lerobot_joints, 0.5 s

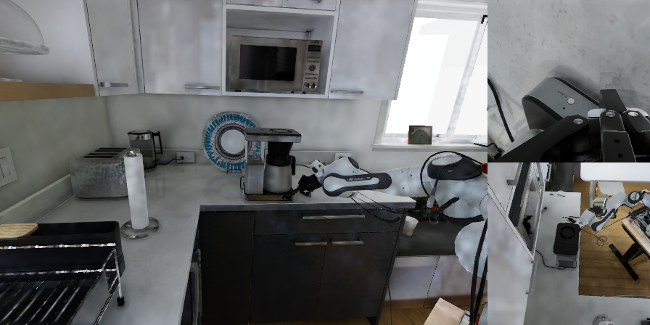R joints -68 82 64 -77 -54 163 -82, 810 -313 204, 75 14 -65, -63 43 -64, 0. Camera 62 627 716, 76 -58 -30, -60 -80 3
{"j1.pos": -68.1, "j2.pos": 81.7, "j3.pos": 63.6, "j4.pos": -76.6, "j5.pos": -54.3, "j6.pos": 163.1, "j7.pos": -82.4, "grip.pos": 0}

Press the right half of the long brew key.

{"j1.pos": -68.8, "j2.pos": 81.5, "j3.pos": 64.2, "j4.pos": -77.3, "j5.pos": -54.5, "j6.pos": 162.9, "j7.pos": -82.2, "grip.pos": 0}
